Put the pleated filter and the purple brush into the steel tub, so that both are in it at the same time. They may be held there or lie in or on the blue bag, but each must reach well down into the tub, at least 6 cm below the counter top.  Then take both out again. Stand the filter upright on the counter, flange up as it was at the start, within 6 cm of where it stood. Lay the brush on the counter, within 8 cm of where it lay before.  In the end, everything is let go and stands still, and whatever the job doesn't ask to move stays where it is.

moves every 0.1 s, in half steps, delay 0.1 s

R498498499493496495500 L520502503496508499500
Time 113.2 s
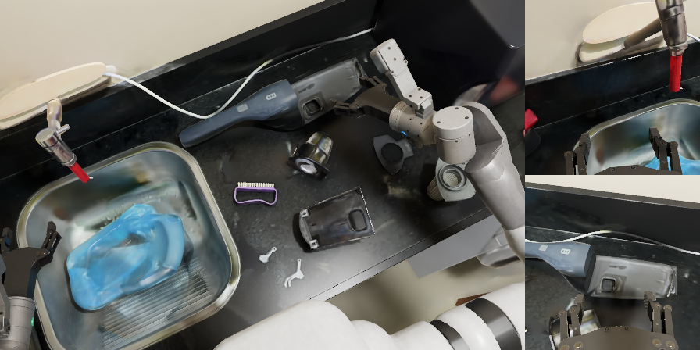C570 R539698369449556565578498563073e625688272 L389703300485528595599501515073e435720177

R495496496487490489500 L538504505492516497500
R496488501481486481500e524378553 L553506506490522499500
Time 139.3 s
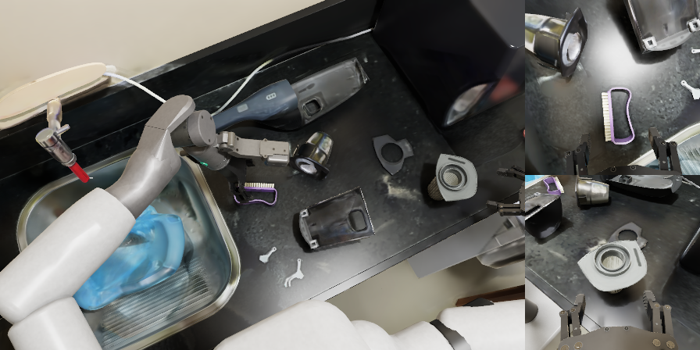C570 R616719324421549537542500591071e632631257 L491726330538592499496500400071e425648264

hold
hold
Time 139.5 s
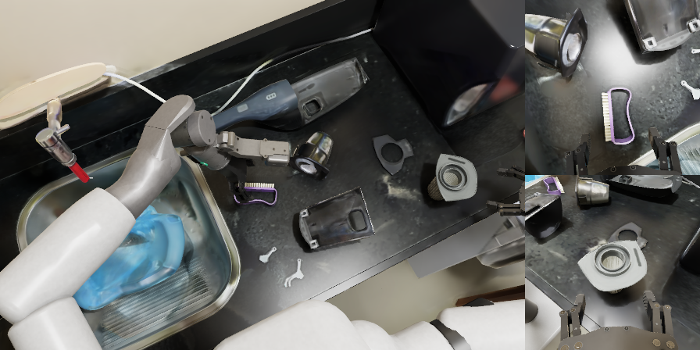C570 R616718324421549537542500591071e632631257 L491726330538592499496500400071e425648264

hold
hold
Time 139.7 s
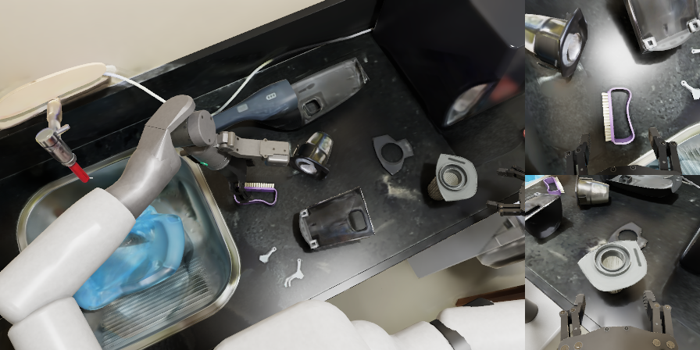C570 R616718324421549537542500591071e632631257 L491726330538592499496500400071e425648264

hold
hold
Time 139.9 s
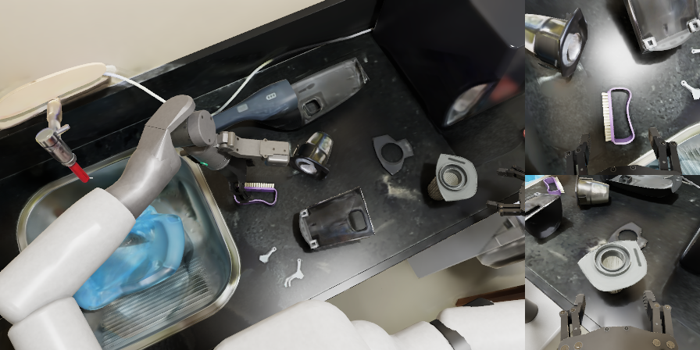C570 R616718324421549537542500591071e632631257 L491726330538592499496500400071e425648264

done
